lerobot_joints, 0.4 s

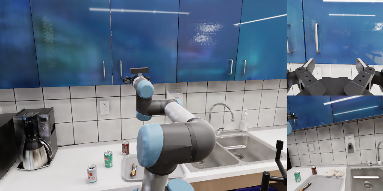R joints -184 -119 120 -185 -86 -1, 439 125 630, 100 1 6, 1 -100 2, 85. Camera -686 313 784, 95 -20 -22, -21 -98 0
{"j1.pos": -183.6, "j2.pos": -118.5, "j3.pos": 119.6, "j4.pos": -184.6, "j5.pos": -85.9, "j6.pos": -1.0, "grip.pos": 100}

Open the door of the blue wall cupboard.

{"j1.pos": -179.2, "j2.pos": -99.5, "j3.pos": 109.3, "j4.pos": -213.9, "j5.pos": -89.1, "j6.pos": -3.2, "grip.pos": 100}
